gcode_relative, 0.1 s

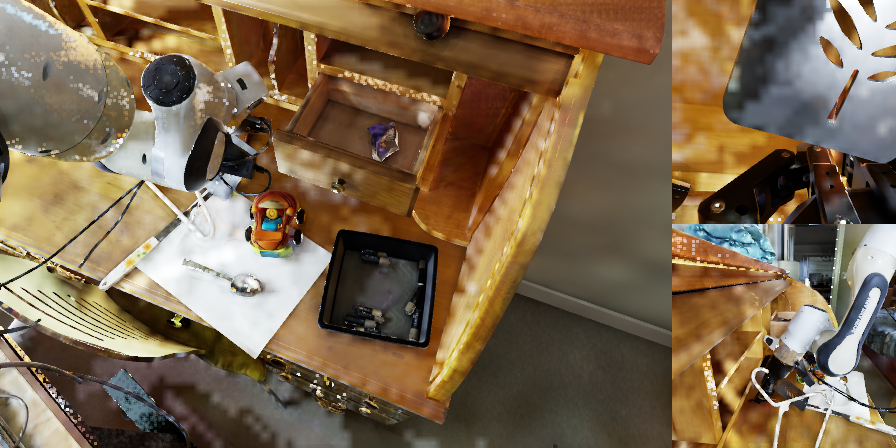R 697 181 16, 44 25 -86, -46 89 3, 7. Camera 373 -328 700, 35 30 -89, 64 -76 -1

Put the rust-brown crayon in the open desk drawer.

G91 G1 X0.9 Y0.0 Z1.6 A0.1 B-0.4 C-0.1 S0.0
